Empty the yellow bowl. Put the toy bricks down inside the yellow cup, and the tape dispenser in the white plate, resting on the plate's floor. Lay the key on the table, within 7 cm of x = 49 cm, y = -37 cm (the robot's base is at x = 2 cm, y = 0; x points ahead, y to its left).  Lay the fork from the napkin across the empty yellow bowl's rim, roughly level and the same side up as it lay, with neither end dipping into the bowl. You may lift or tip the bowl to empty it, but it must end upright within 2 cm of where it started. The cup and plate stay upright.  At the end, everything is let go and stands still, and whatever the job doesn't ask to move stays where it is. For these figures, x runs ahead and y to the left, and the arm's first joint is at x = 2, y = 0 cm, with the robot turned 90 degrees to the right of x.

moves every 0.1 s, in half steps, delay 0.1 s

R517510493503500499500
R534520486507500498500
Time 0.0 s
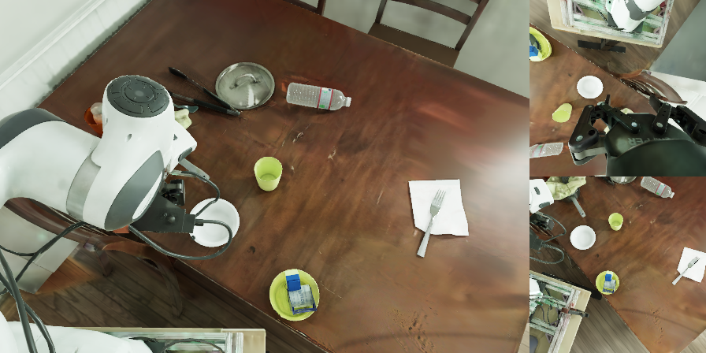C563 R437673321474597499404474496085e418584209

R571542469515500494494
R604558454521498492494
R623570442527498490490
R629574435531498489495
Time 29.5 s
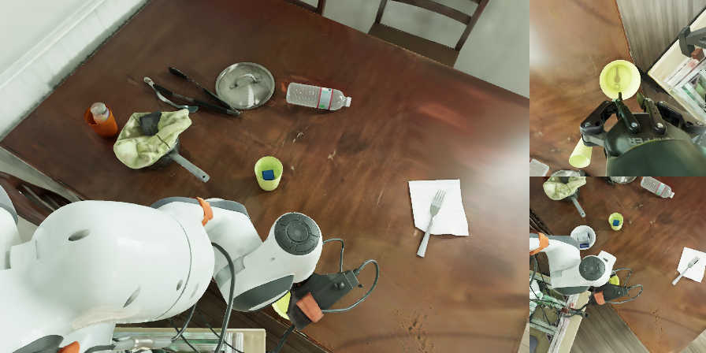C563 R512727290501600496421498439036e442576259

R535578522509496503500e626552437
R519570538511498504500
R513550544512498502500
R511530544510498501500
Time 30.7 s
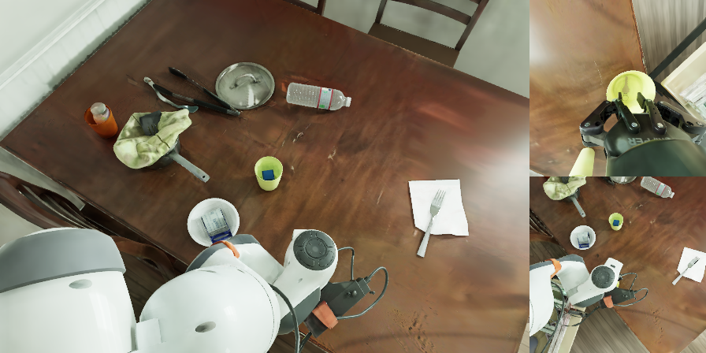C563 R516738293500600499422500438037e459583251

hold
hold
hold
hold
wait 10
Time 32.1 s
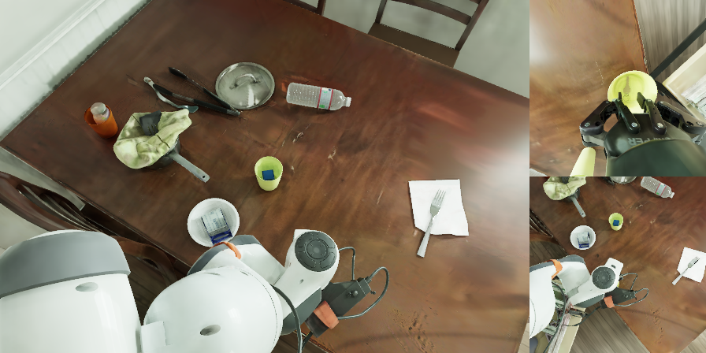C563 R517738293500600500421500438037e459583251

hold
R496502499
hold
hold
hold
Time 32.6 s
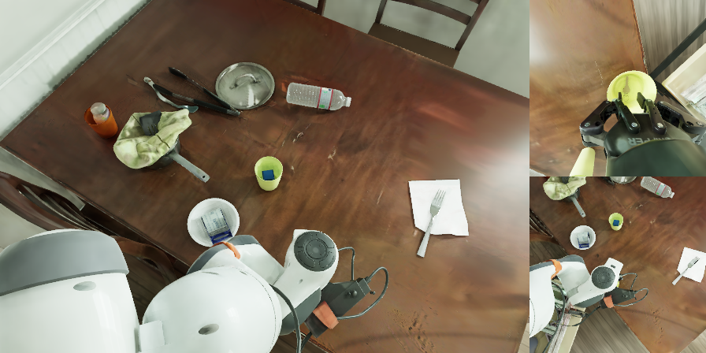C563 R516738293500600500421500438037e459583251

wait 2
R500516500
R499532502
R497548501502498501500
R496564505
R497564508
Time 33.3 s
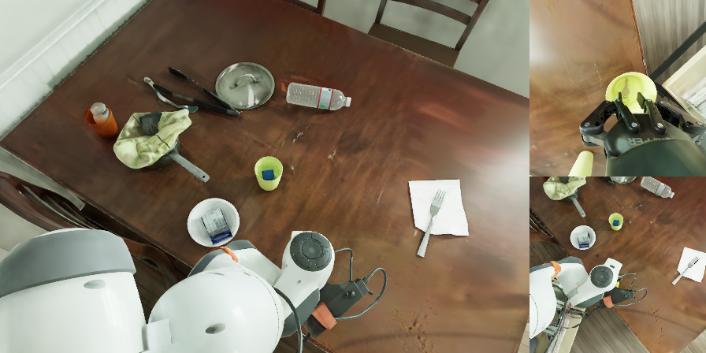C563 R516741292502600498422500437037e462585251

R503560509e565548482
R509552511e558544477
R513544511
R515538507
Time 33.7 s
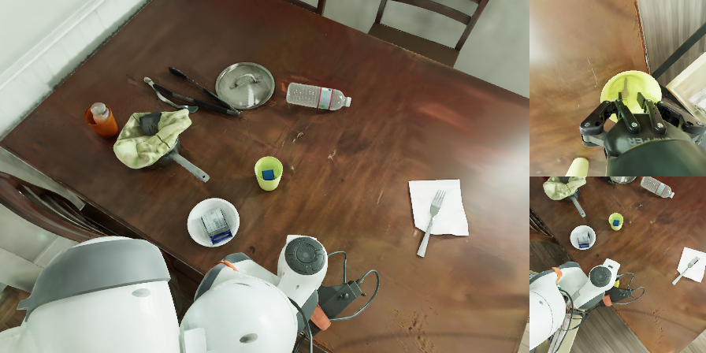C563 R514748293501600499423500437037e467588250

R516534503
R513526504
R513520506e527524484
R510516508e522520484
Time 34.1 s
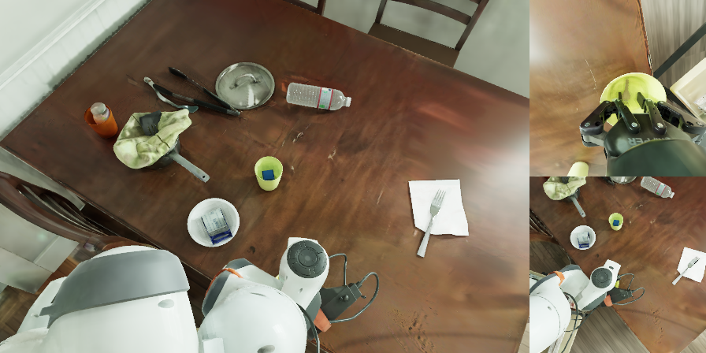C563 R514750292501600499422500437037e470591249

R511514506
R511512504
R511512504
R508510503
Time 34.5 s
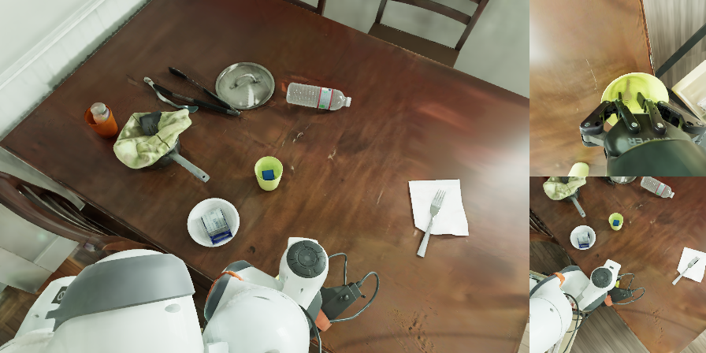C563 R515751293501600499422501437037e471591249

R504510501
R502508501
R502508501
R502508501
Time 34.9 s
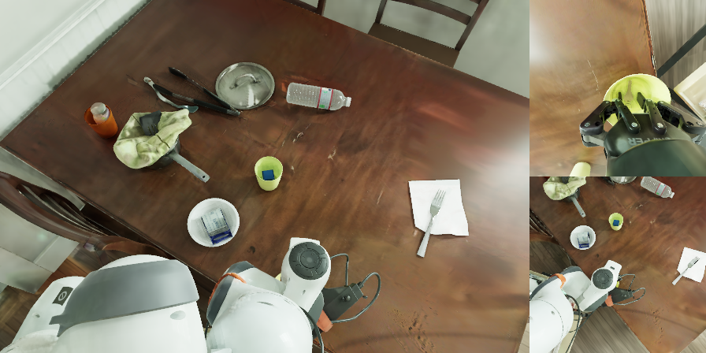C563 R516751293501600500422501438037e471592248

R500508500499500502463
R500508500499500502463
R500508500499500502466
R498510499499500504475
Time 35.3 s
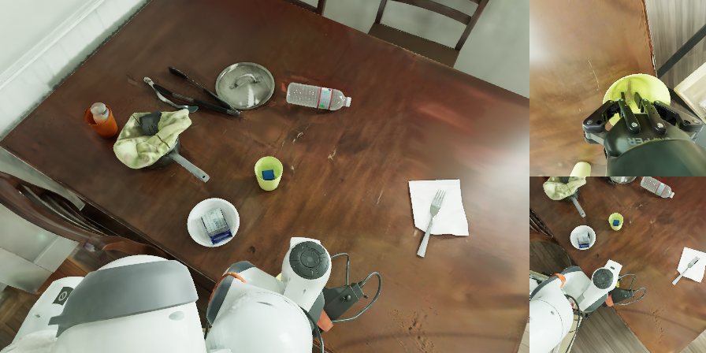C563 R516750293501600500422501438020e471592247

R497510501499500504484
R497510501499500504485
R497510501499500504485
R497510501499500502485
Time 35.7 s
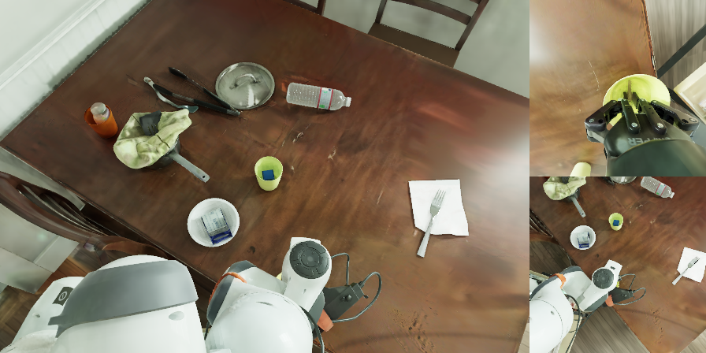C563 R516750293501600500422501437015e471592247

R497510501
R497510501
R497510501
R497510501
R497488501
R497468501
R498420499
R496376494
R494360517496494501490e377418510
